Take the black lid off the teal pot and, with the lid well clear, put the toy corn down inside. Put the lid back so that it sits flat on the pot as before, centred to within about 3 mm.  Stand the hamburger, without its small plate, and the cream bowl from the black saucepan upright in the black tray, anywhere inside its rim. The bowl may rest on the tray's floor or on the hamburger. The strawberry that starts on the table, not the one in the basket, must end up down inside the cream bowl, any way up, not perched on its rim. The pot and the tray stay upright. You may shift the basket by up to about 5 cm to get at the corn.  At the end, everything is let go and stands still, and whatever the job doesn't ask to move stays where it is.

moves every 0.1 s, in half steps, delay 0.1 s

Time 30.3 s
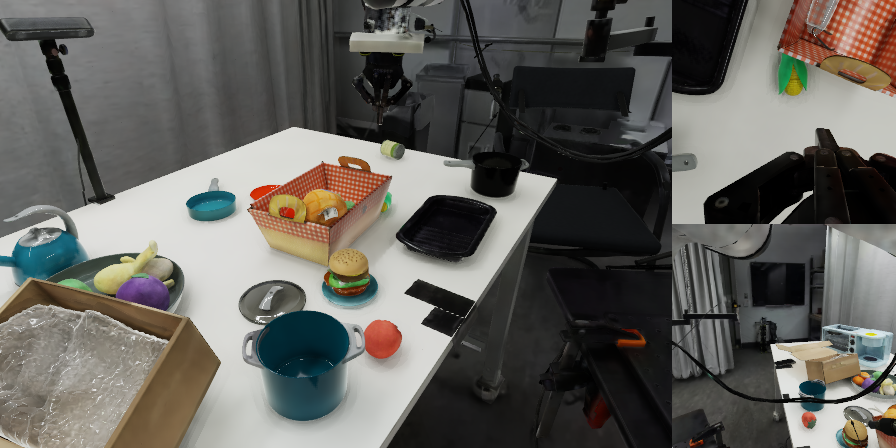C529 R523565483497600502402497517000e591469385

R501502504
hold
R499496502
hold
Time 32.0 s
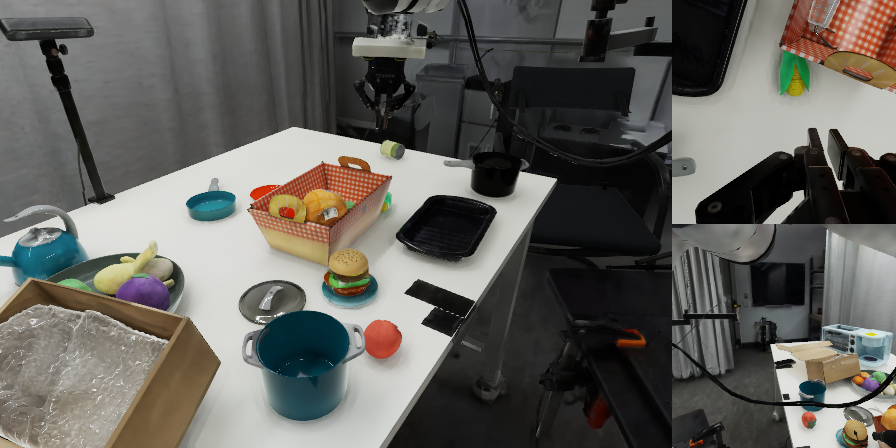C529 R525570483496600496402496519022e591473388

R526582513468504512540
R516582508467504514537
R503556505475504510527
R492548500477504510518
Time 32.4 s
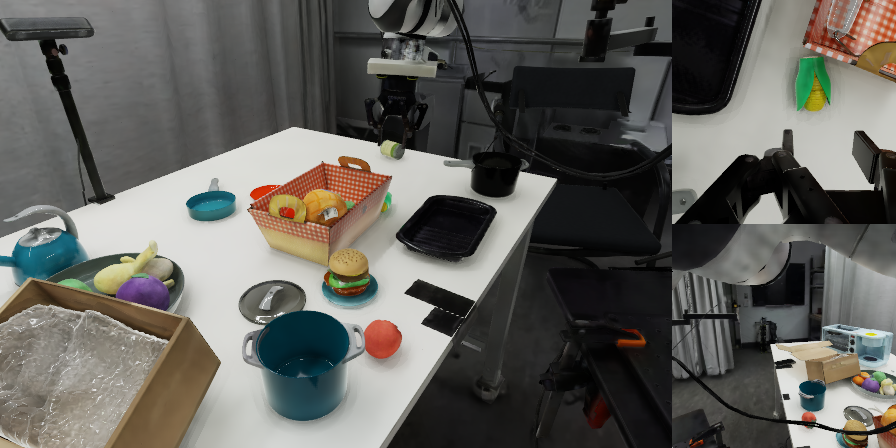C529 R530583484491598481403495522060e593482395

R486540496479504509508
R486536492479504509500
R489528495483502508500
R490524497485502509500
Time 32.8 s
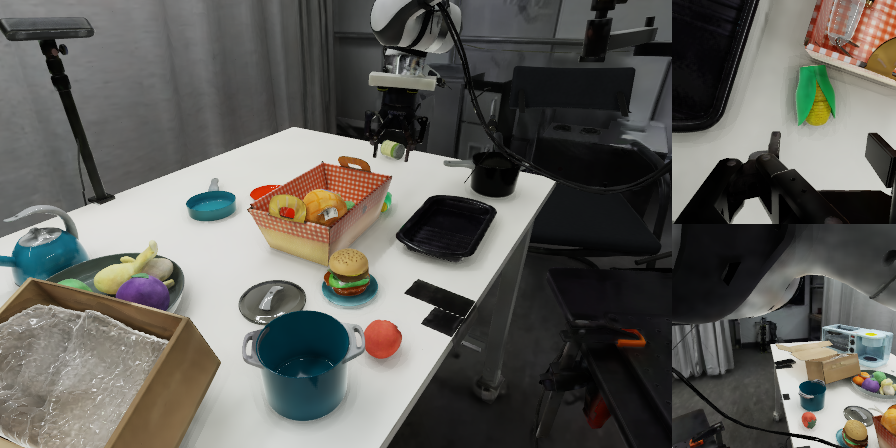C529 R529589483487595473403494523068e593490400

R492518498488502507500
R493514496488502507500
R493512494488504505500
R495512495488504505500
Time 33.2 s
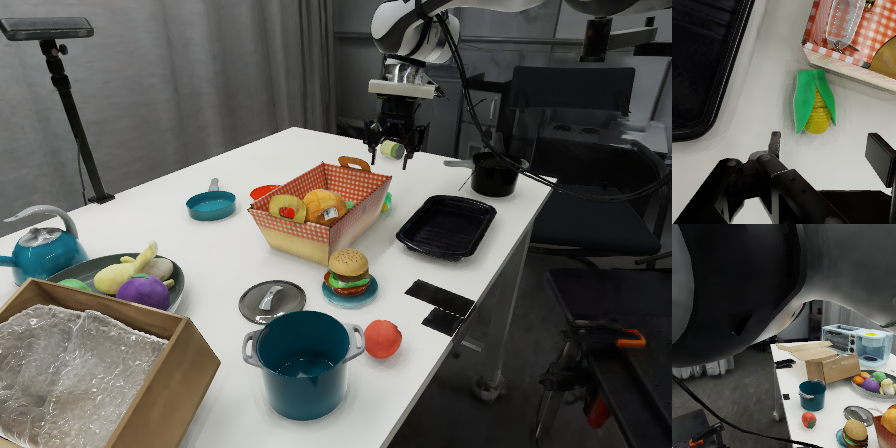C529 R528593482485594469403492524068e593496402

R495512495488504505500
R495510495488504505500
R497504497491504504500
R500500500493504502500
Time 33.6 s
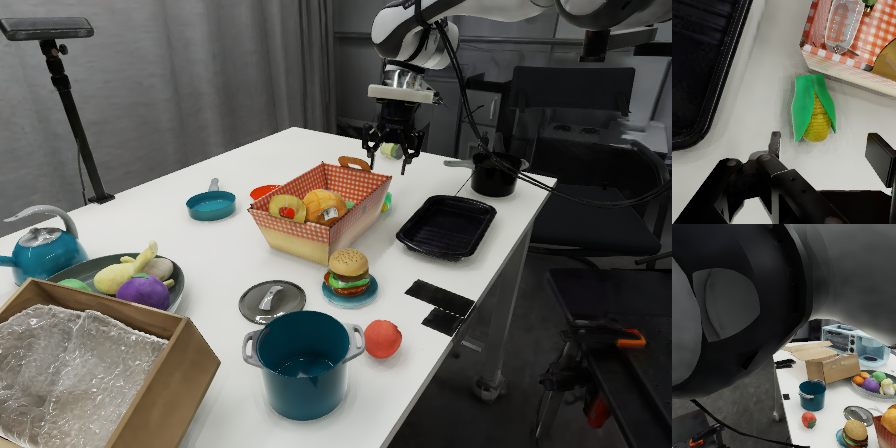C529 R527595481483592465403492525068e593499403

R500496500495504503500
R500492500
R502492499
R502492499
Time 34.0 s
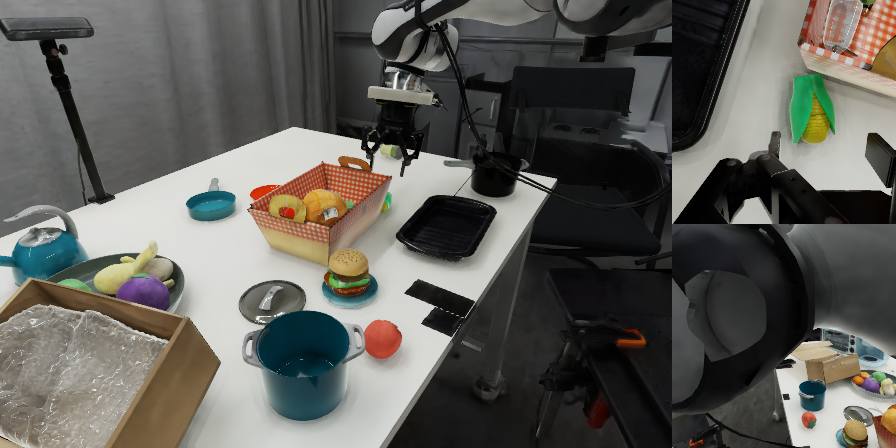C529 R527595482482592465404491525068e594500404

R504496501
hold
hold
hold
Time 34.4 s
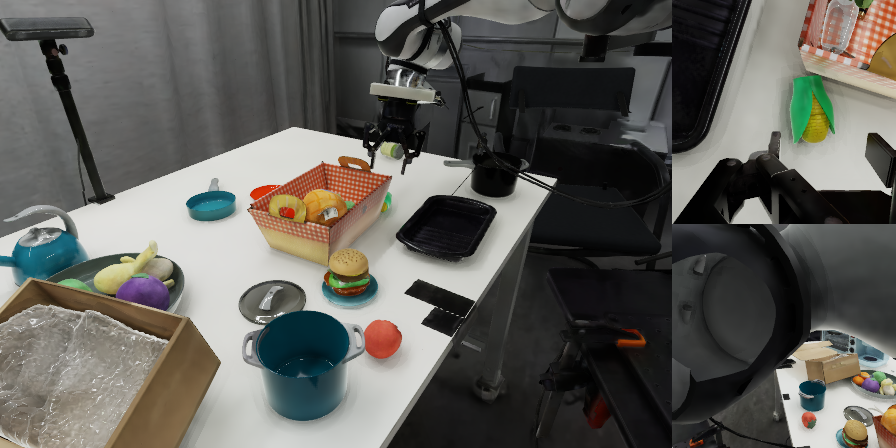C529 R527595482481591464404490526068e595501404

hold
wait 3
R498522493501498496500
R491542485503496495500
R489558480503496495500
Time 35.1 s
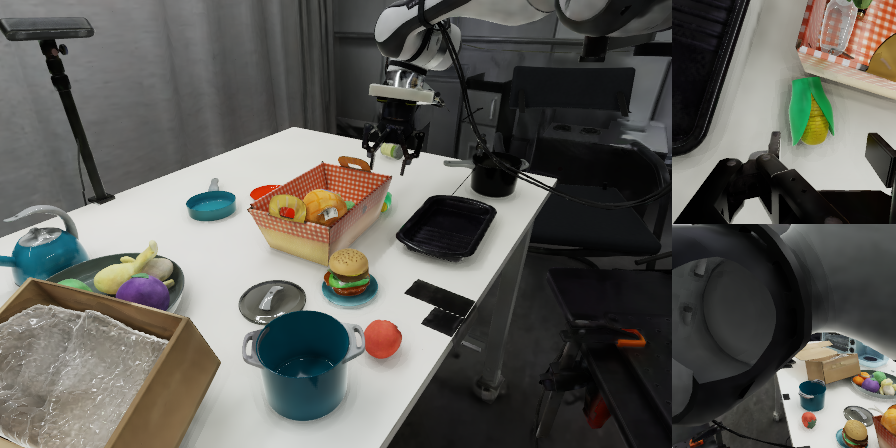C529 R527596481481591463404491526068e594502404

R487564480503498497500
R489560485
R496546491507500498500
R500534494506500500500
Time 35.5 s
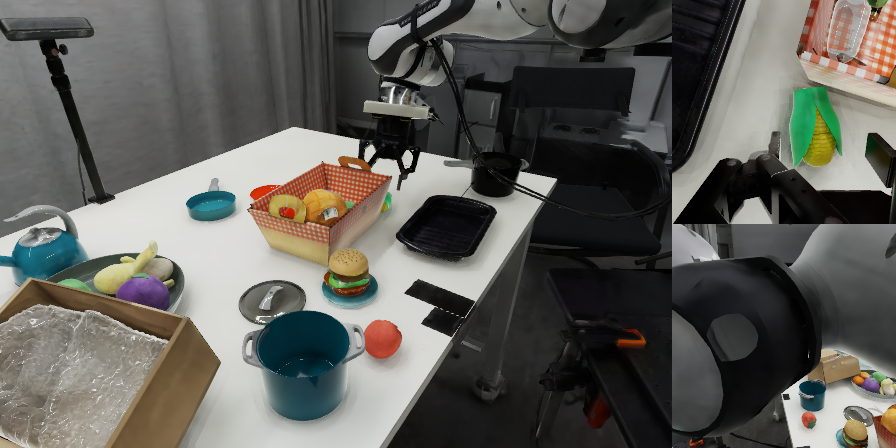C529 R524605477483591462403493525068e593505404

R500526494
R502522494
R502522494
R500522494
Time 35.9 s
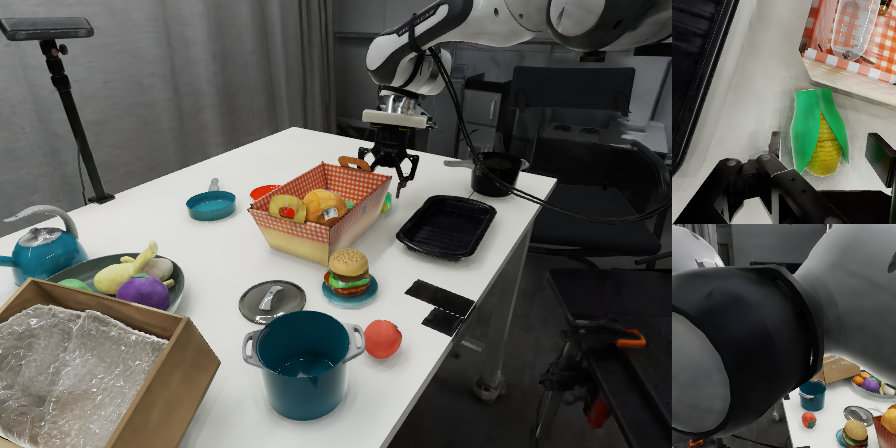C529 R524608476484591462404493526068e592505403

R500522492
R501522490
R502518492
R502512494
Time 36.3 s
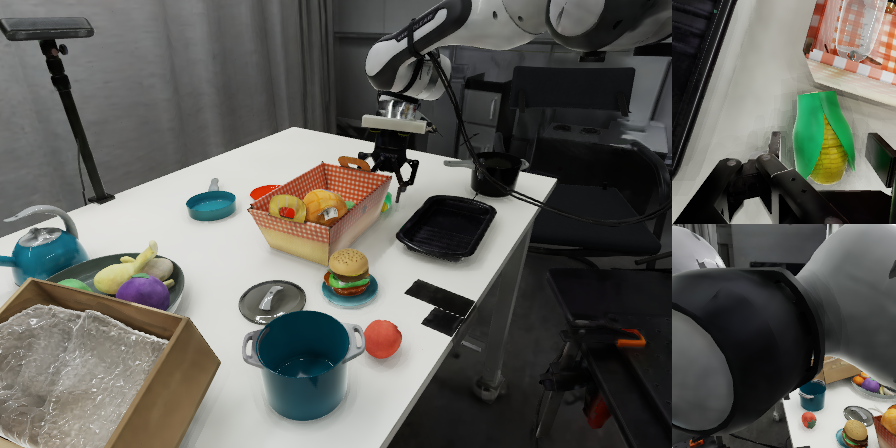C529 R524610475484591462404493526068e592505403

R502506499
hold
R503500495
R504500491
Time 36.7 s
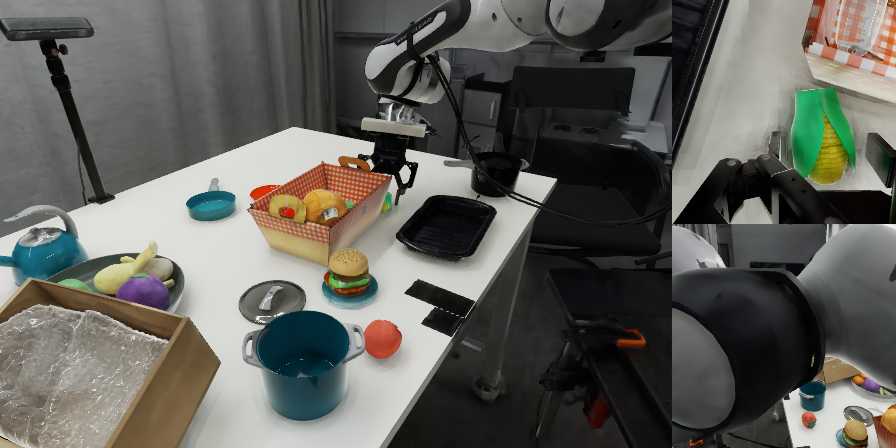C529 R524611476483592465404492526068e592504403

R505500489
R504500491498500499460
R503500495498500499460
R502500499500500500460
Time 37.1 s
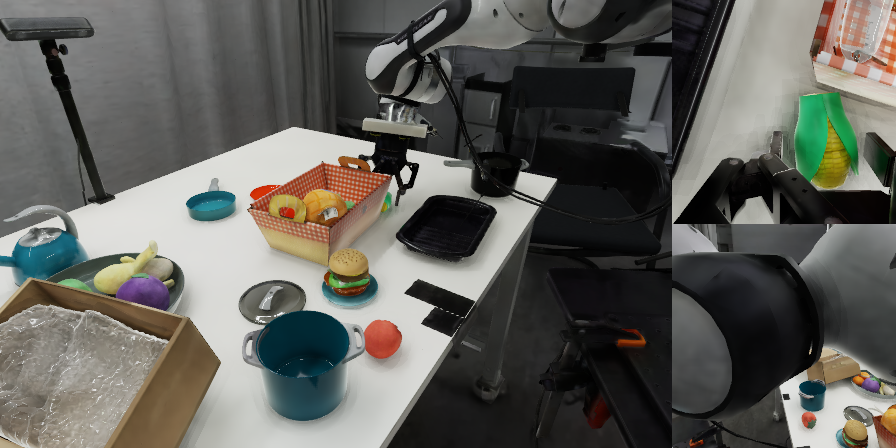C529 R524611474484592464403492525056e592503403

R500502500500500500460
R499502502500500500460
R499502502500500500460
R499502502500500500460
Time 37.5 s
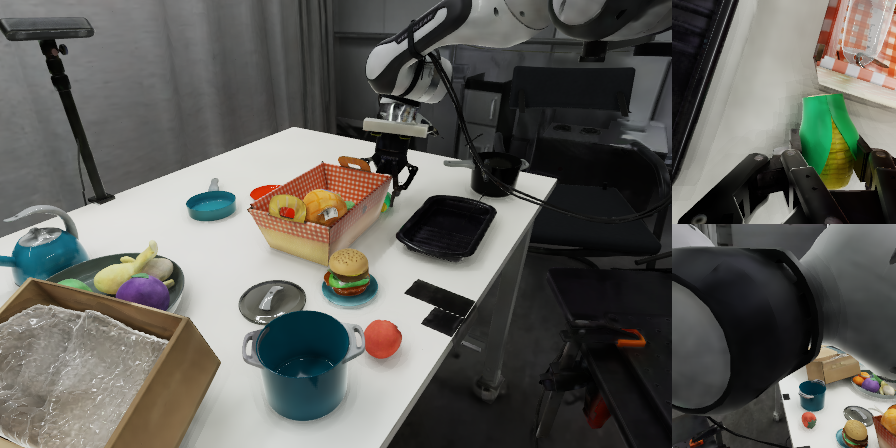C529 R524611474484592464403492525040e592502403

R499502502500500500460
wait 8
R507478512
R517456523
R526428534
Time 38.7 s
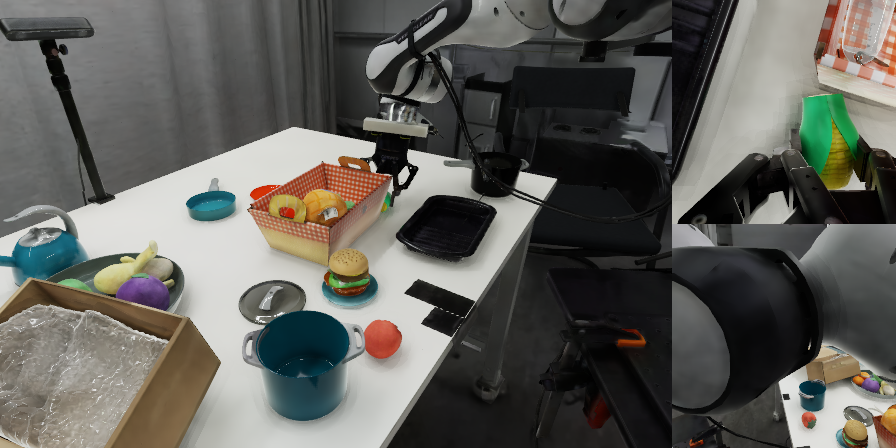C529 R525610476484592465403492525040e592501403

R534404536
R536386530
R533378525498500499490
R521362506501500496490
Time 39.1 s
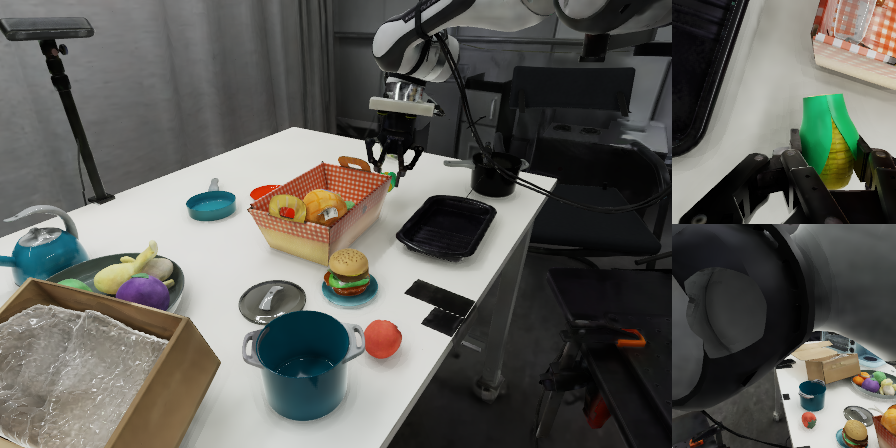C529 R529597482483593466404491525040e594498403

R511350488502500494490
R499348456504500491490
R496352429505502489490
R494388403504502486490
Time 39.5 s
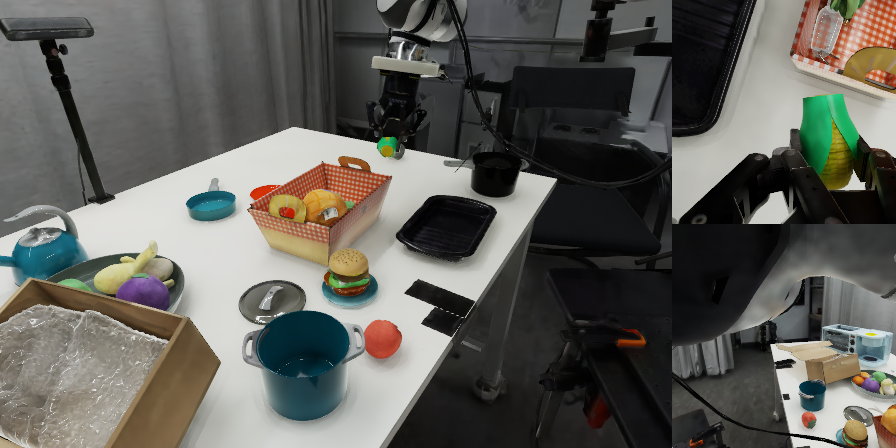C529 R526576482481594470404489524040e595487399

R498420390504502485490
R500448388504504486490
R508472413505504489490
R508488415505504489490
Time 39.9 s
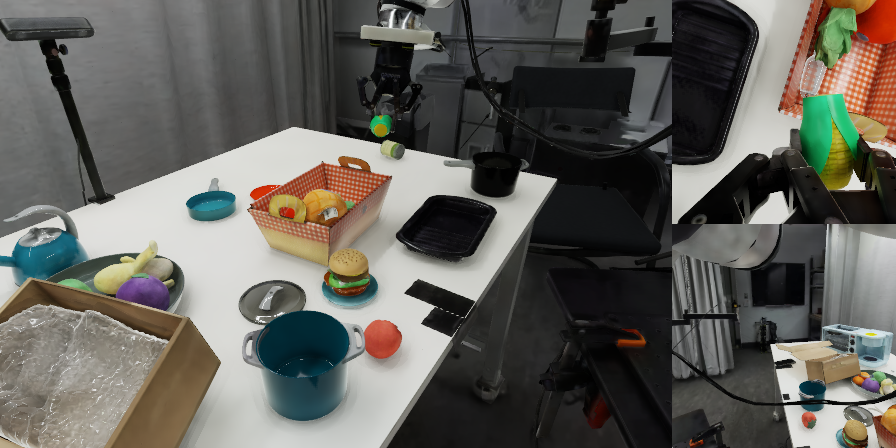C529 R522565469485594471403492524040e595472390

R506494413507504489490
R499498407509504490490
R494498397511504490490
R491498392511504490490
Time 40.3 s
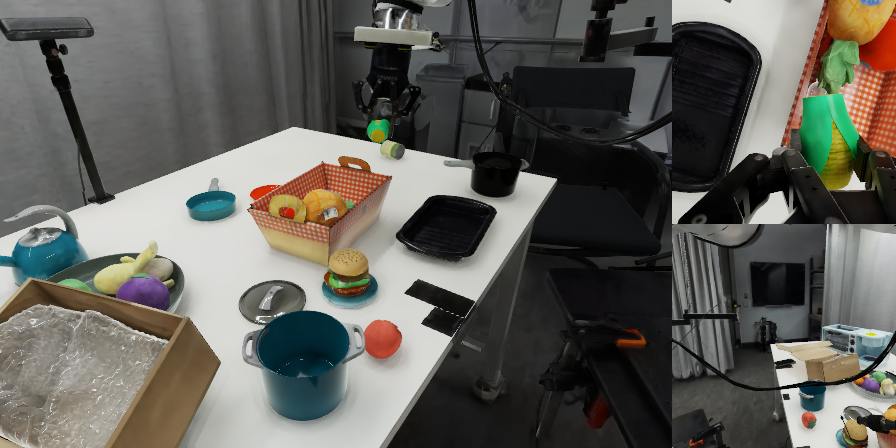C529 R519565458487595473403493524040e595464383

R492498395511504490490
R494498395510504492490
R494498397510504492490
R493498401510504492490
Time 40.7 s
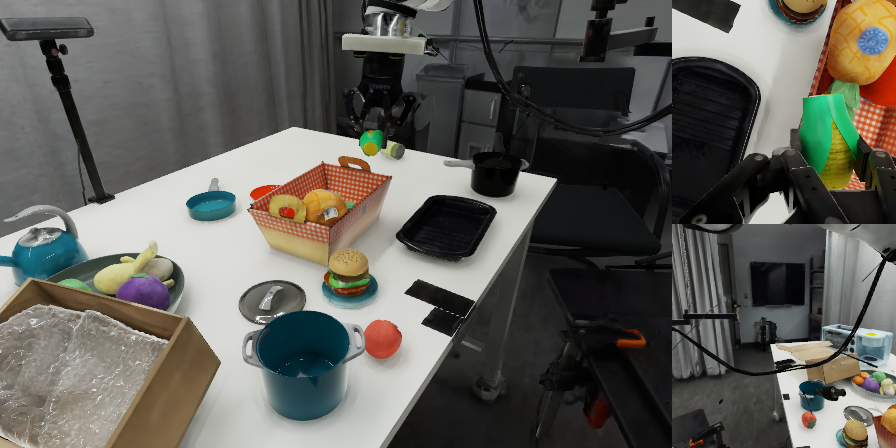C529 R515566443489596475403495525040e595457374

R491498400510504492490
R487498399510504492490
R486500401512504493490
R486498401512502495490
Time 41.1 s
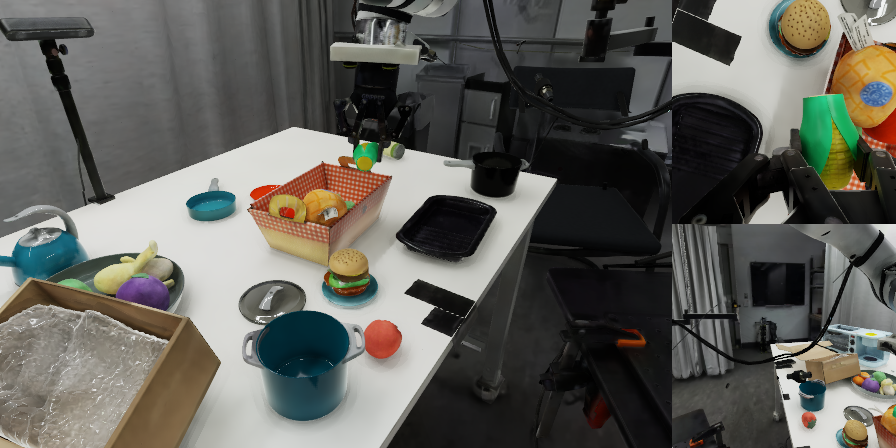C529 R511568429491597478403497525040e595452367

R485498401512502495490
R485498405512502495490
R485498407512504495490
R483498407512504495490
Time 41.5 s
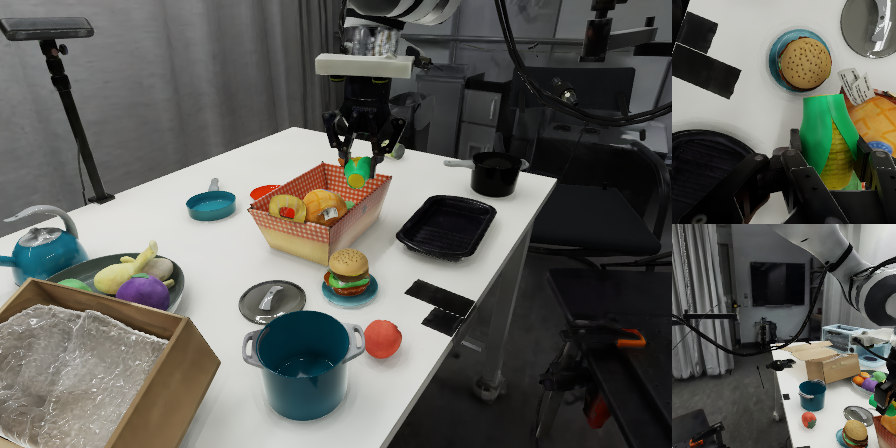C529 R507569415493598481403498525040e596449361

R482498409512504495490
R483496407512502495490
R481496406512502495490
R482496411511502497490
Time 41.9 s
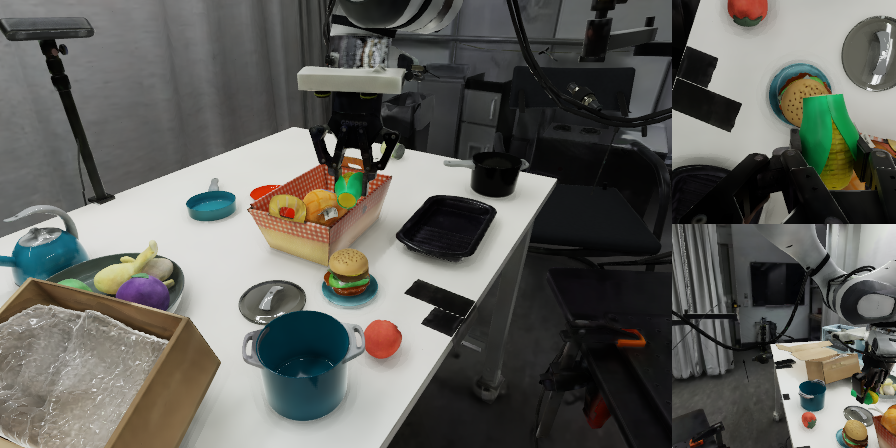C529 R503571401495599484403499525040e595447356

R480496410511504497490
R480498410511504497490
R480498412513502497490
R478498411513502497490
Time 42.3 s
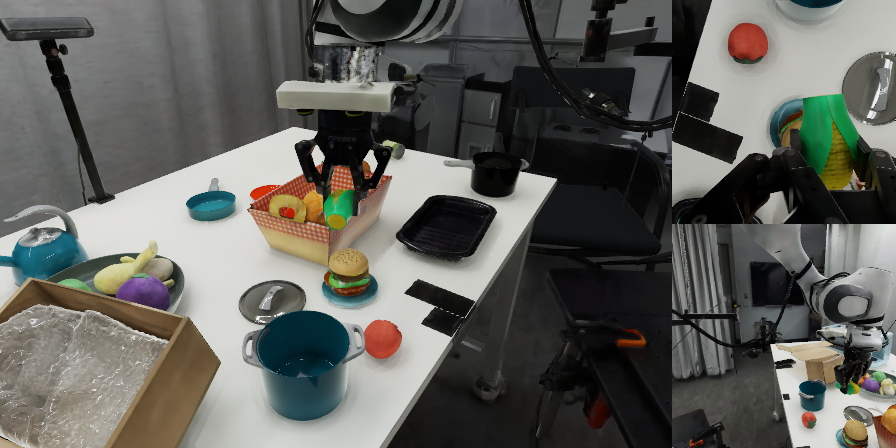C529 R499572387497599487403500526040e595446352

R478496410513502497490
R478496411511502497490
R475498413511504499490
R475502413511504499490
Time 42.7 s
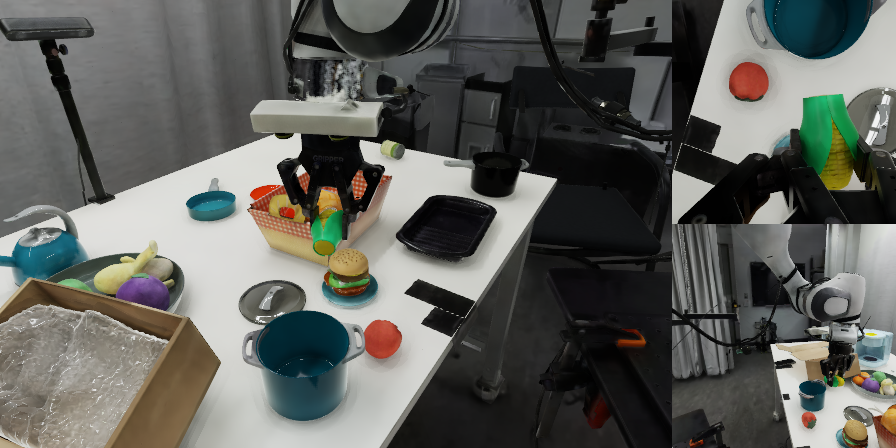C529 R495573373499600491403502526040e594446347

R475504415511504499490
R474514417511502499490
R472524418511502499490
R469532420511502499490
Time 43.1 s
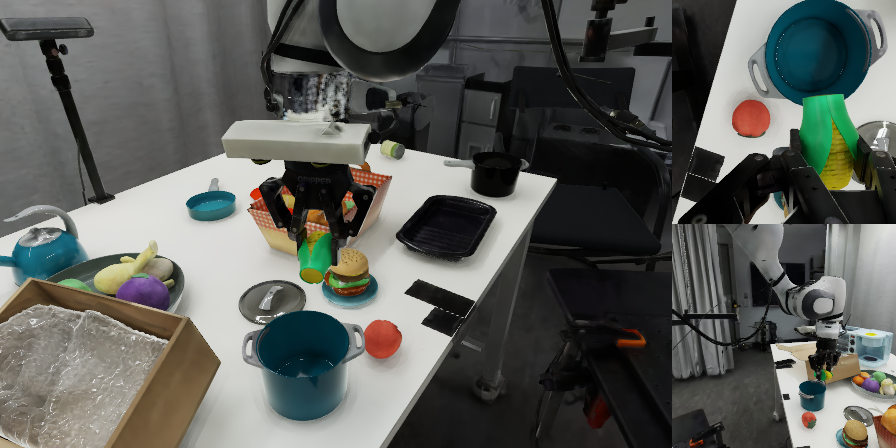C529 R492575360501600494404502527040e592447344

R471548428511502499490
R469560436511502499490
R474570458509502498490
R477576477506502500490
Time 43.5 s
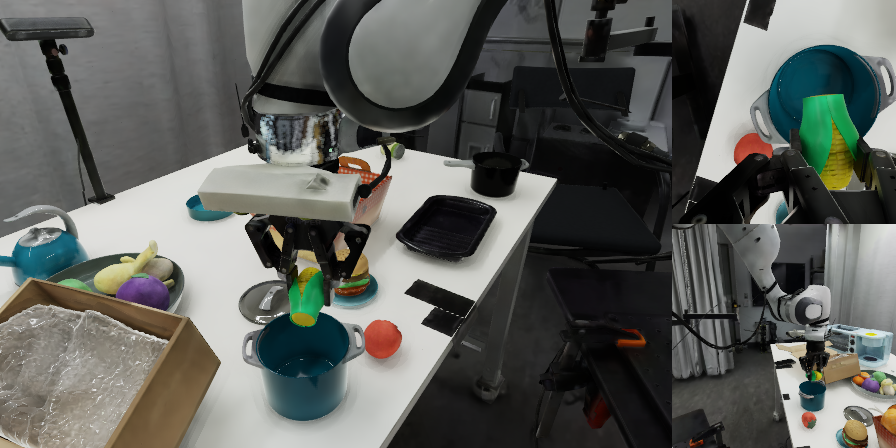C529 R491583349503600498404503527040e587449342

R479574494506502502490
R481570503
R480562505
R481554503
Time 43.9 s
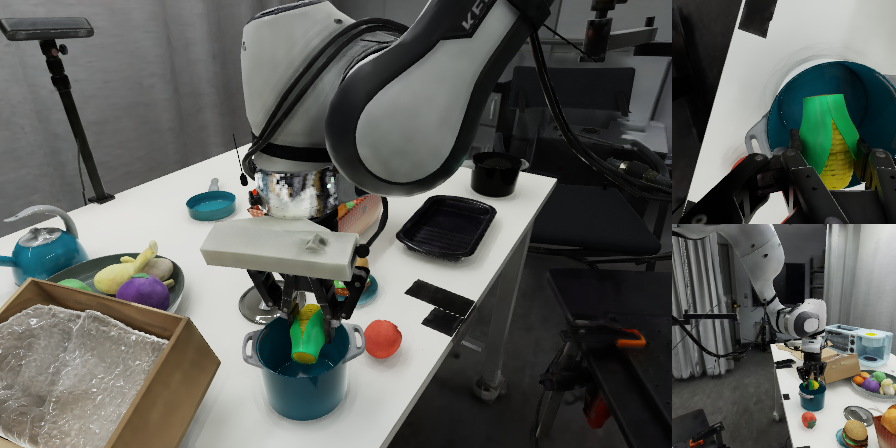C529 R491594348503600499404503527040e581453342

R482542499
R482534499
R482528499
R482522499
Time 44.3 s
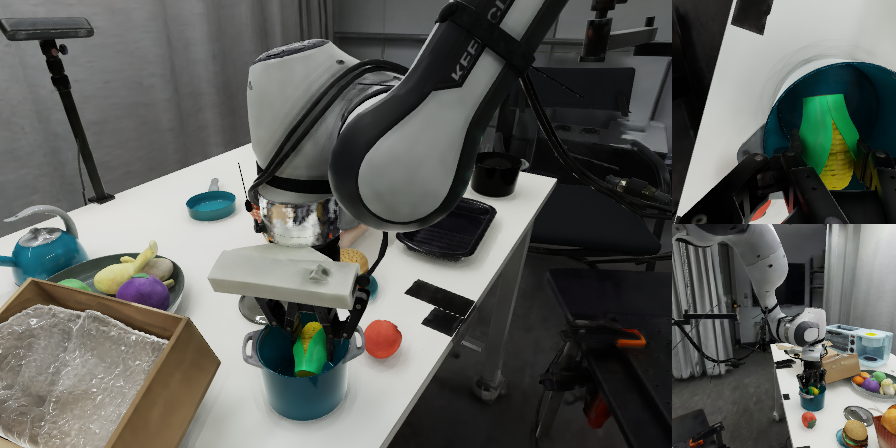C529 R491600348503600499404503527040e578456343

R482520499
R482516499
R484516498
R486516498
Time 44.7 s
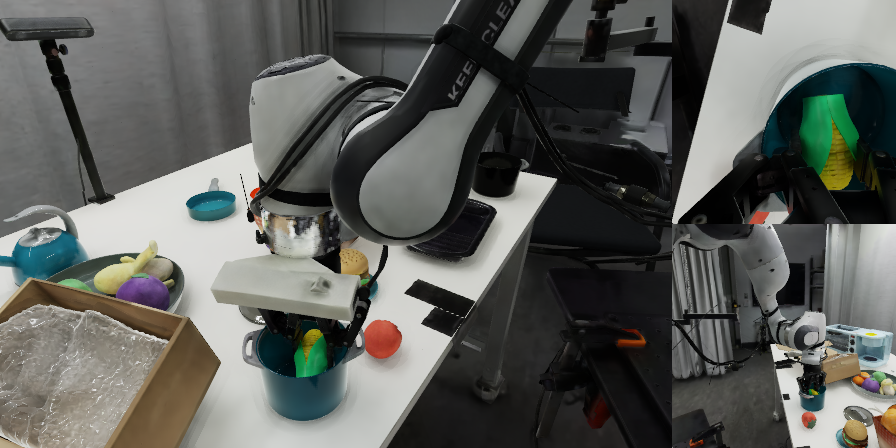C529 R491603348503600499404503527040e576458343

R486514498
R486510498
R486506498
R486504498
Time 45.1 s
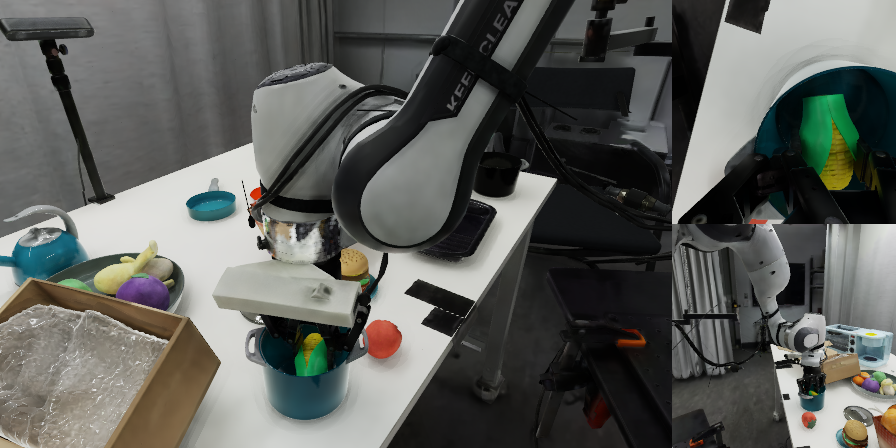C529 R491604348503600499404503527040e575459343

R486504498
R488504497
R490504497
R494504498500502500514
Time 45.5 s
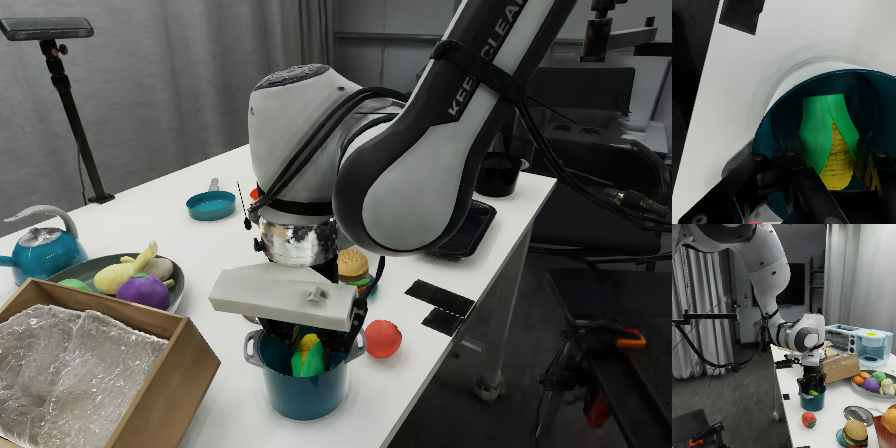C529 R490604348502600501404502527040e575459343

R498504499500502500514
R500504500501500498514
R500502500501500498509
R504502501
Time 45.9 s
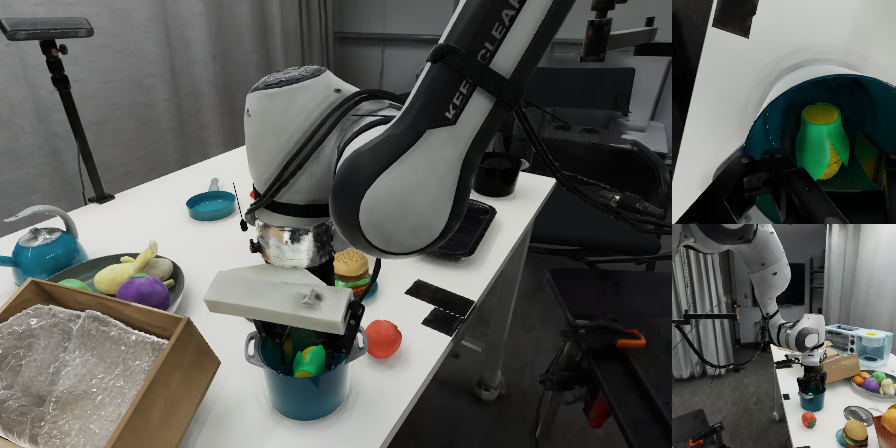C529 R489604348502600501404501528054e574459343

R506500502
R506500500
R506500502
R506500500
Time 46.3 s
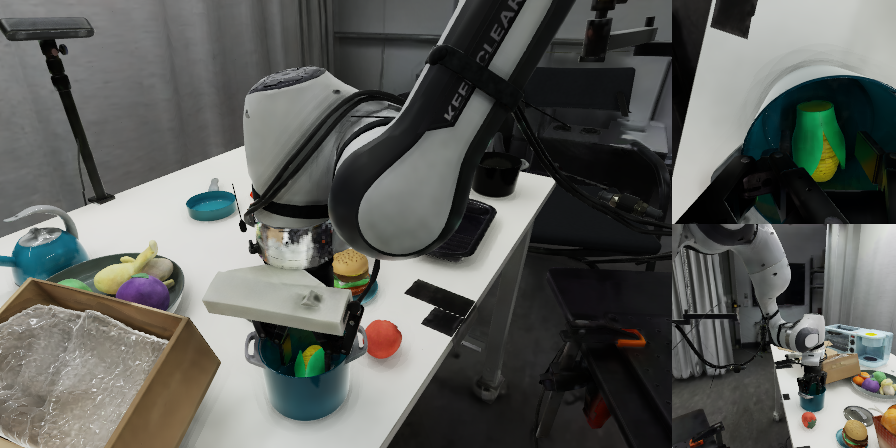C529 R489604348502600501404501528054e574460343

R506500502
R506500500
R506500500
R506500500
R506500500
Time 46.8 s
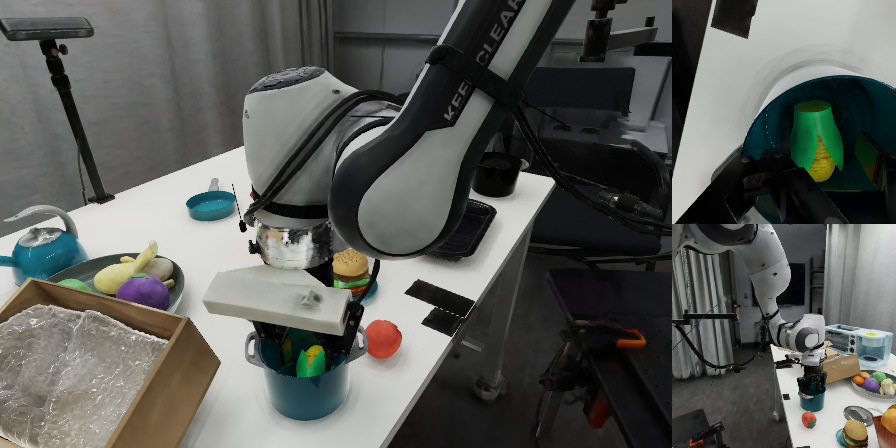C529 R489604348502600501404502528054e574460343

R504500501
R504500501
hold
hold
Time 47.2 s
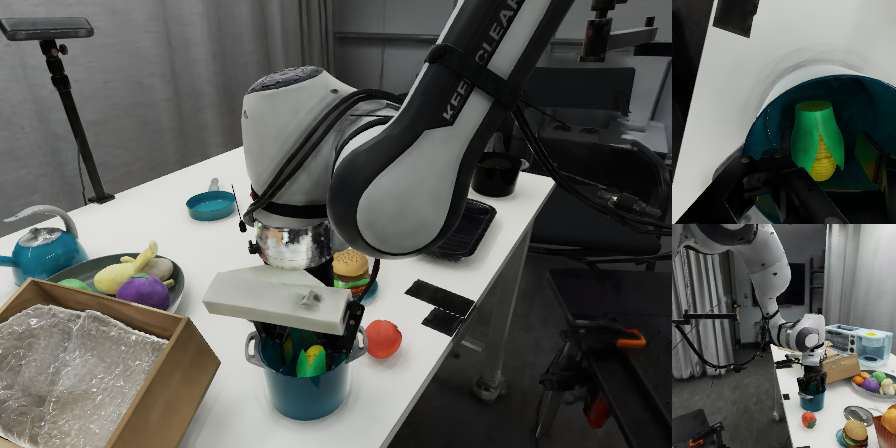C529 R489604348503600501404502528054e575459343

hold
R502474501
R502448501
R499404502
R493362502
R481354524
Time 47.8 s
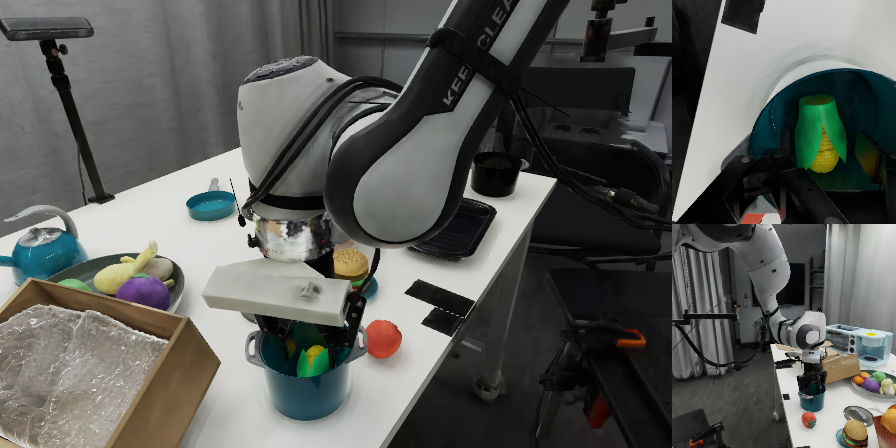C529 R490598349505600502404504528054e577457342

R475362541497500505500
R469408562494498507493
R465450578495498505493
R463482577495498505495
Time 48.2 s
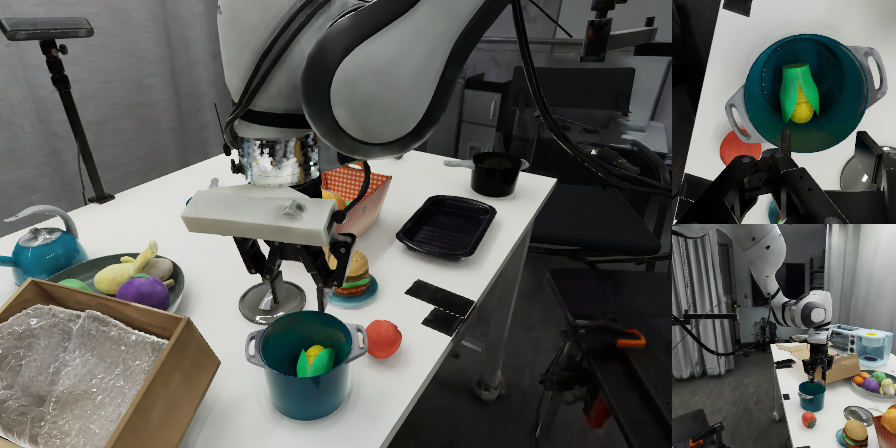C529 R487583357504600504404503529047e583452343

R458506574493498504500
R450520572493496504500
R448524565493496504500
R445528568493496504495
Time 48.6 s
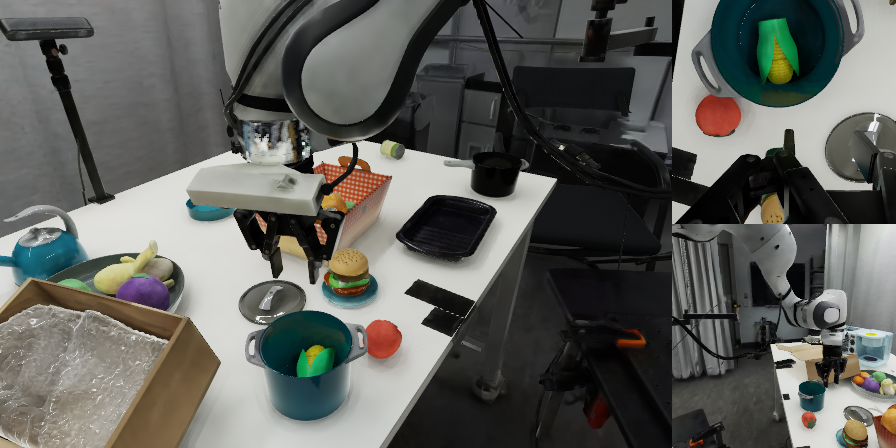C529 R484585370505600504405503530048e580456347

R443530570493496504495
R445528566492496506495
R447524561492496506500
R452520549492496506500
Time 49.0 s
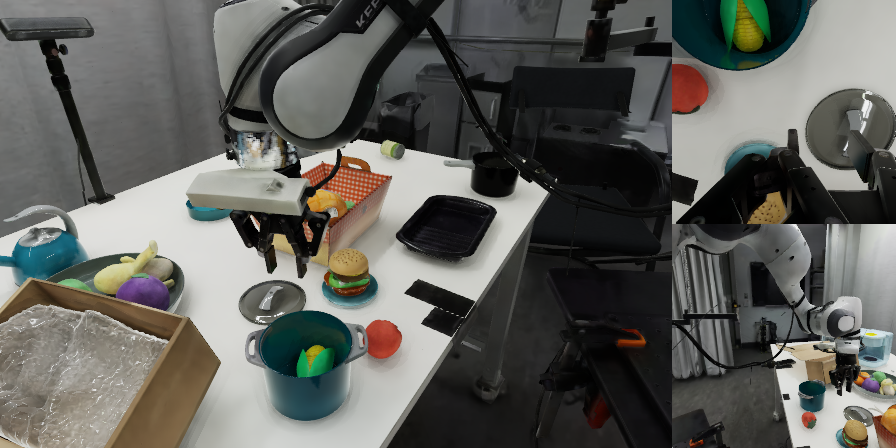C529 R479591381505600504404504529043e574462351

R454514540492496506500
R460508527492498506500
R464504520492498506500
R469502517492496506500
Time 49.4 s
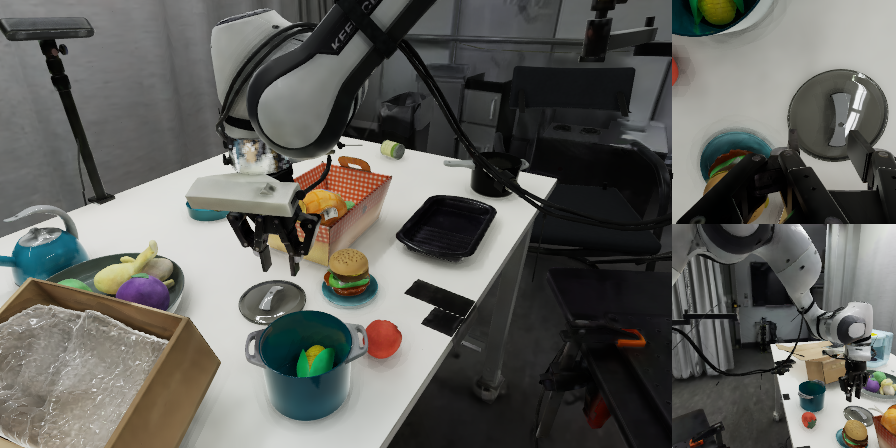C529 R476595387505600504405504529043e571467354

R472502513492496506500
R472500513492496506500
R474500512494498507500
R474500512494498507500
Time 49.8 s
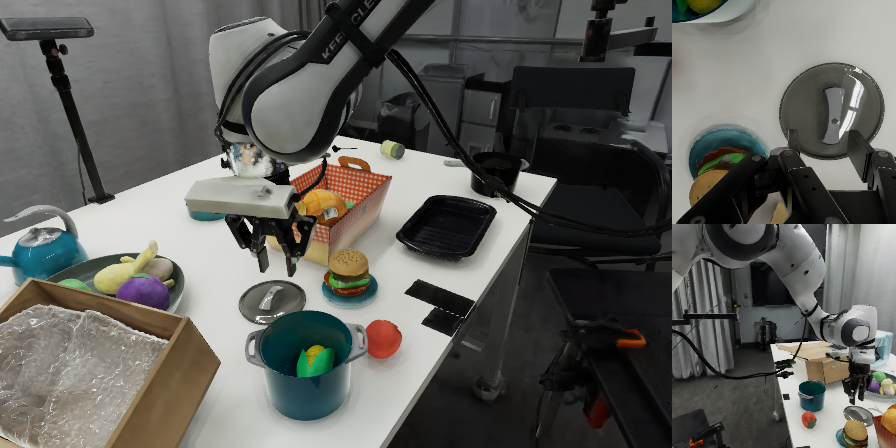C529 R475597389505600503404504529043e569469355

R474500512494498507500
R475496508492496506500
R478492505492496506500
R479490501492496506500
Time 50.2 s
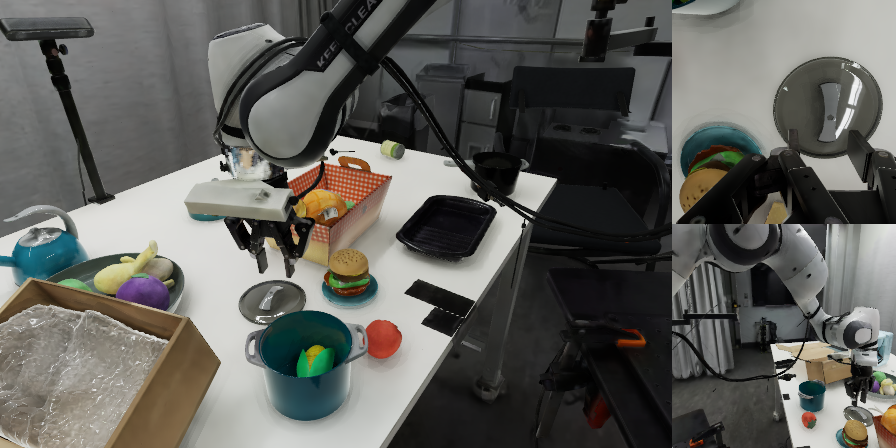C529 R474598391505600504404504529043e569471356

R480488497494498507500
R480486497494498507500
R483486495494498507500
R485488496495498505500
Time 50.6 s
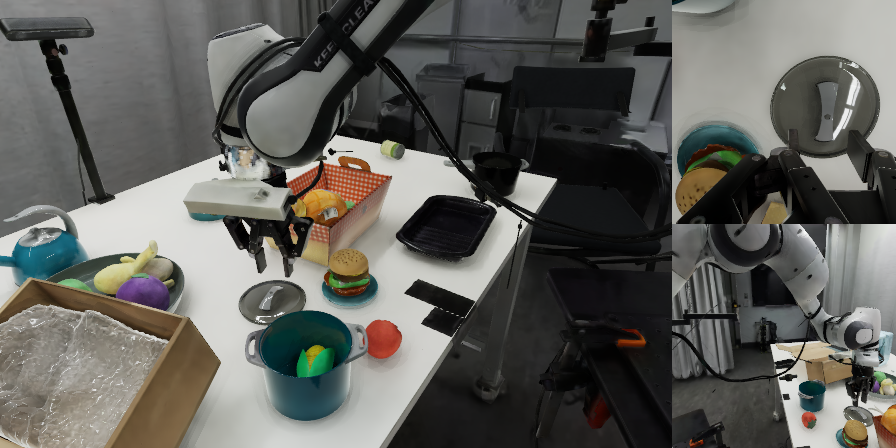C529 R473598391504600503404503529043e568471356

R490492497495498505500
R496496499
hold
hold
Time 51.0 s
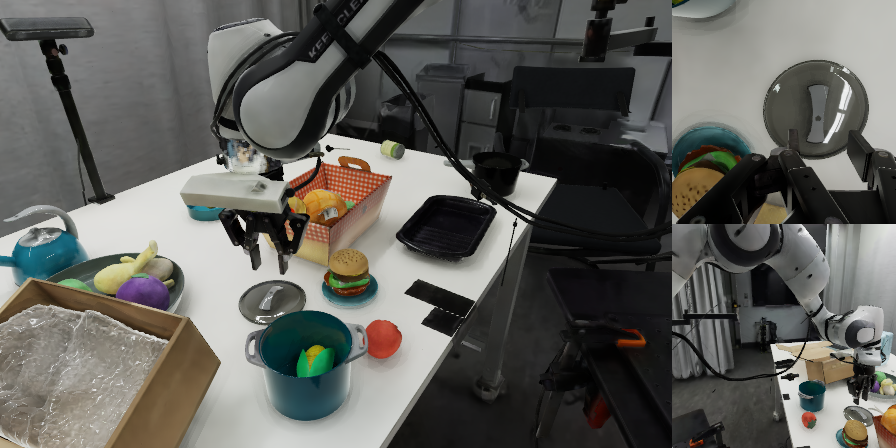C529 R472597391503600500404502528043e568471357

hold
hold
hold
hold
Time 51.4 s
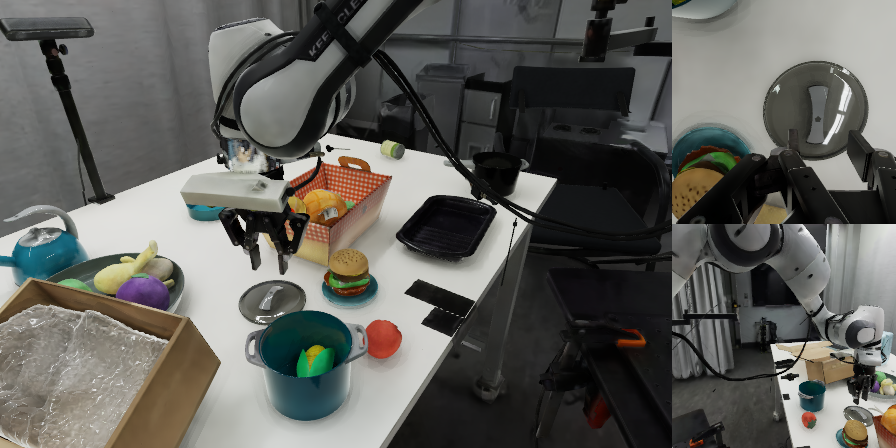C529 R472597391502600500404502528043e568471357

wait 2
R500518500
R498534501502502501500
R496550501
R493556504501504502500
R491552504
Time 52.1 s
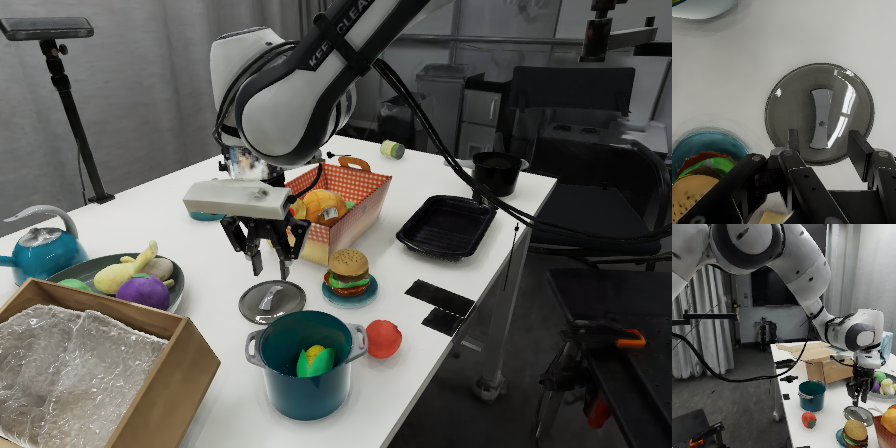C529 R472601390503600500404503528043e567473358

R488544505
R488534507
R487528509
R485520509
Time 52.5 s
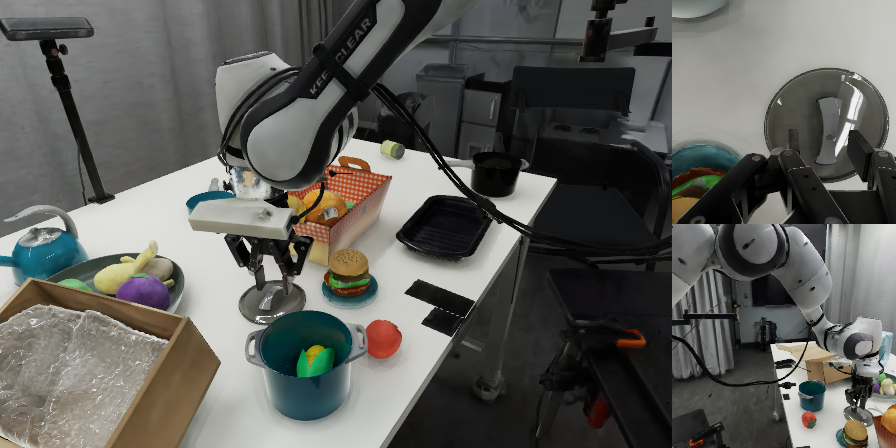C529 R473607390503600499404503528043e566476358

R487518509
R487518509
R487518509
R487516509
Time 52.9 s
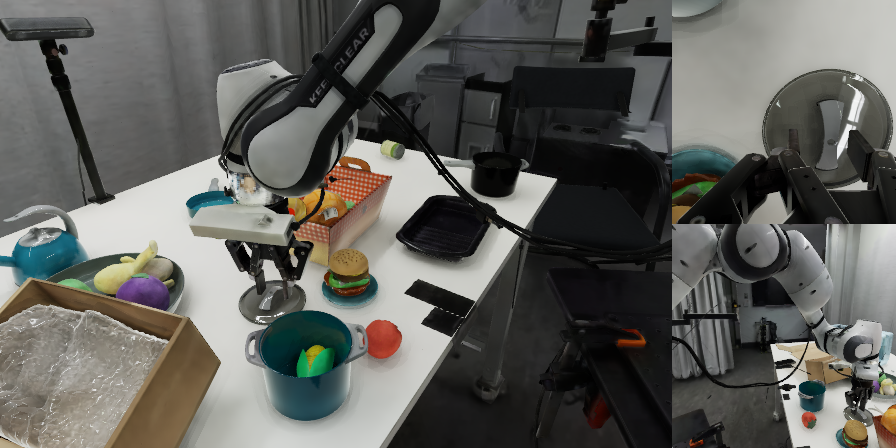C529 R473609390503600499404503528043e565477359

R487516509501504502493
R487514509503504503493
R487512509503504503485
R488512507503502503491
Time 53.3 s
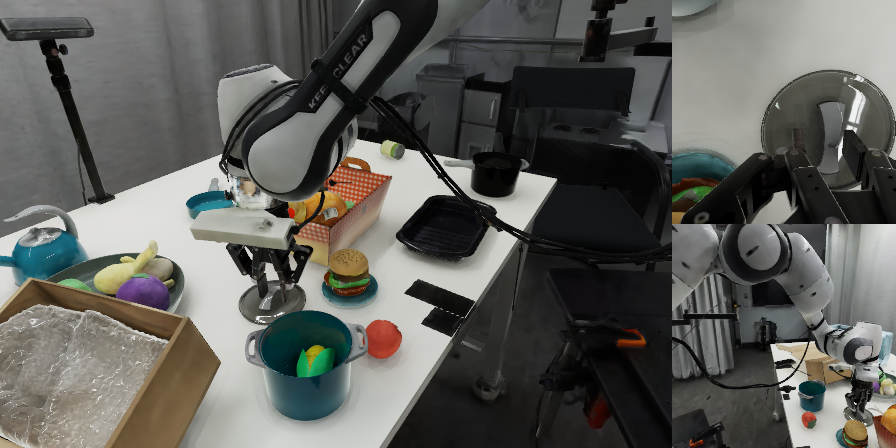C529 R472610390502600499404503528034e565478359

R490510508504502501466
R490510506502502501474
R492510506502502501476
R492512506502502501486
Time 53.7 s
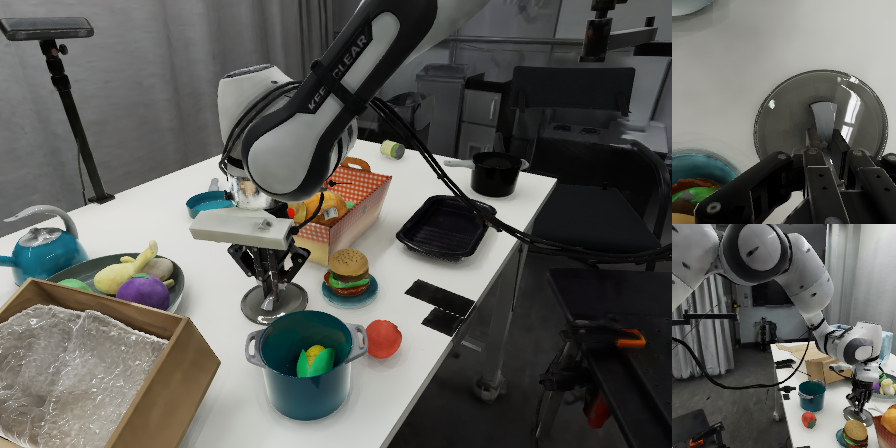C529 R472610390502600499404502528012e565478359

R495512505502502501489
R495512505502502501489
R497512503502502501489
R497512503
